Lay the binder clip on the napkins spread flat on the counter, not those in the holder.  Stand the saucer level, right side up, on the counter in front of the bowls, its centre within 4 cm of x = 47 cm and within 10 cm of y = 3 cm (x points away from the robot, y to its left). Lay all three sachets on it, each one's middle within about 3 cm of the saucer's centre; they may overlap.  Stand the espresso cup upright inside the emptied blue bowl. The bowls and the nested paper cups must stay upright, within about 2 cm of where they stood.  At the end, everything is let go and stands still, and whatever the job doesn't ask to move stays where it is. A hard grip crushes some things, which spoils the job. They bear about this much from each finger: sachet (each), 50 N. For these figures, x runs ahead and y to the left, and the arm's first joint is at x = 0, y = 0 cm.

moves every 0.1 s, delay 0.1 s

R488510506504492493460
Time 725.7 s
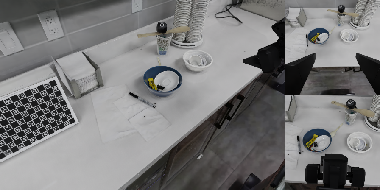C547 R588586367453565560579501561087

R475520512507484486460
R466528517510478481460
R464530518511477481471
R464529518512476481492
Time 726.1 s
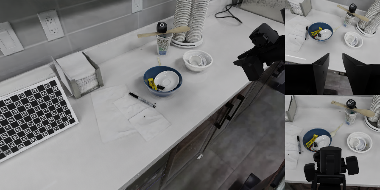C547 R579595372452568556562481576026

R464530518511476481500
R464529518511475481500
R463529518512475482500
R463528518512475483500
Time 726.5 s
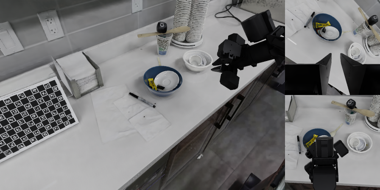C547 R565608379452572550524456587019

R463528518511474483500
R464529518512474483500
R463528517512473484500
R463529518512473484500
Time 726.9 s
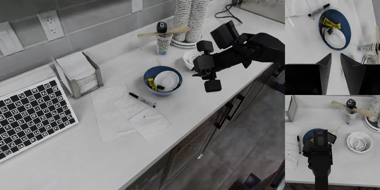C547 R550621386453576544481443580019

R463528518512473484500
R467527516511475485500
R469524514509477487500
R482512508505487494500
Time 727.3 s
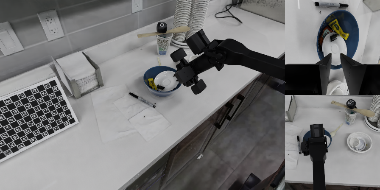C547 R537633392454580538442441556019

R494502503502496499500
hold
hold
hold
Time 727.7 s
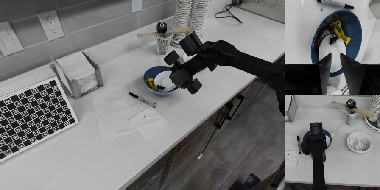C547 R534636394454581536436442550019

hold
R502502496499500498500
R504503493498499496500
R505505492497499496500
R505504493497500496500
R503504495497500497500
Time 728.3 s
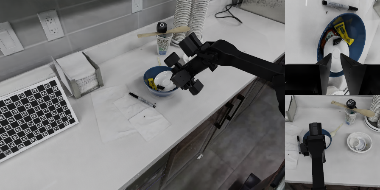C547 R536637391457584533434446551019

R502504497
R500507498498500498500
R500508499
R501505499499500498500
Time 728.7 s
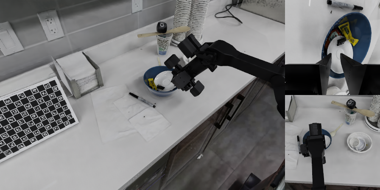C547 R537638390460586531432449553019

R501505499
R501505499
R501504498499500499500
R502504498498500498500
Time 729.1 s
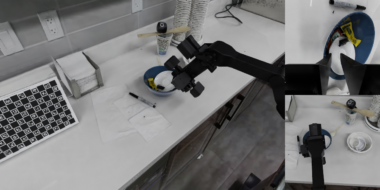C547 R537640390461587530431450553019

R502503497
R502505497498500498500
R502504499
R502503499
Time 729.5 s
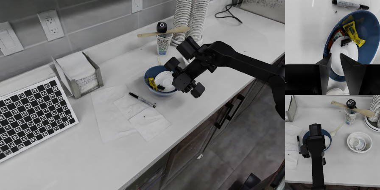C547 R538641389463588529430453554019

R503505498499500498500
R503505498
R502504498498500498500
R502505498
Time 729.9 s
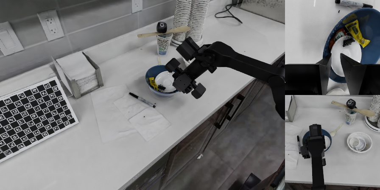C547 R539642388465589528430455555019

R501503498
R501503499
hold
hold
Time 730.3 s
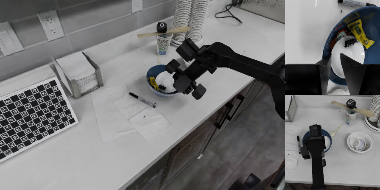C547 R539643388466590527429456555019

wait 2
R502504498499500498500
R503505498498500497500
R502504499
R501505500
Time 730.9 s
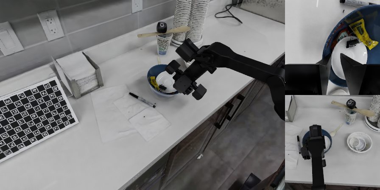C547 R540644387467591526428458556019

R499504500
R499505500
R499504501
R499505502
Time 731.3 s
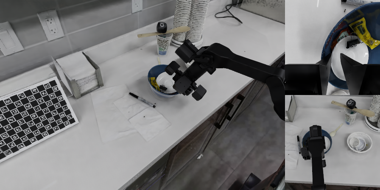C547 R540645387467591525428459556019

R498506501
R498504501
R498505501
R498504502
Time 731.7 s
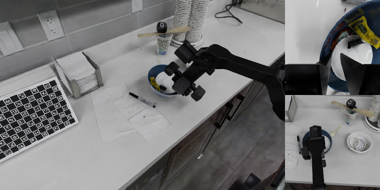C547 R539646388467591526428459556019

R498504502
R499504501
R499504501
R498504502
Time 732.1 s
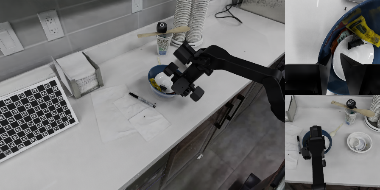C547 R539647388467591525428459556019

R498505502
R499504501
R499502501
hold
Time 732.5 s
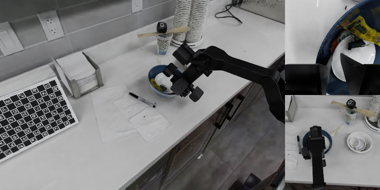C547 R538648389468591525428459556019

hold
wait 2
R500500500500500500481
R500500500500500500481
R499500500500500501492
